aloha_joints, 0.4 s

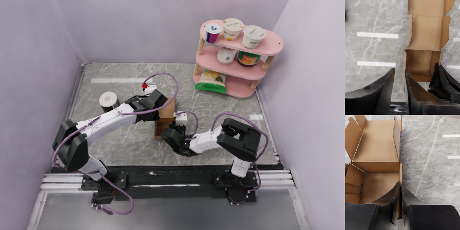R joints 65 102 40 19 58 38, 268 -36 63, 93 1 -37, 0 -100 0, 6. L joints -48 88 68 -42 -28 -43, 280 88 157, 62 0 -78, 5 -100 4, 21. Camera -187 17 949, 51 -3 -86, -2 -100 3
[-0.831, 1.527, 1.186, -0.733, -0.483, -0.752, 0.25, 1.128, 1.774, 0.691, 0.333, 1.005, 0.665, 0.07]

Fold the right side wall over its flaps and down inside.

[-0.737, 1.460, 1.138, -0.731, -0.299, -0.699, 0.26, 1.128, 1.774, 0.691, 0.333, 1.005, 0.665, 0.00]
